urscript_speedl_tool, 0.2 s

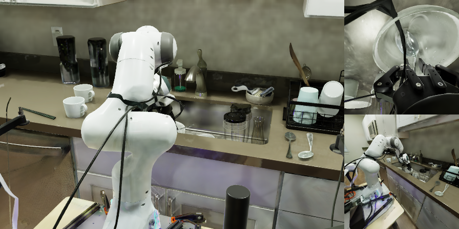R 18 746 1494, 41 91 3, 5 -6 100, 31. Camera 604, 0 40 92, 100 0 0

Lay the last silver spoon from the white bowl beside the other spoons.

speedl(in_tool([0.000, 0.000, 0.000, 0.00, 0.00, 0.00]), a=5)
rq_move(164)
